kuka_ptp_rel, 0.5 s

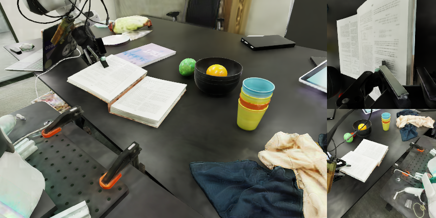R joints 28 52 25 -89 -43 98 61, 439 333 80, -2 -63 -77, -17 76 -62, 46. Camera 53 -320 401, 60 53 -59, 65 -76 -2

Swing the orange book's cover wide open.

PTP_REL {A1 -9.29, A2 -10.88, A3 3.88, A4 -11.51, A5 3.24, A6 8.73, A7 -5.27}
GRIP(46.1)
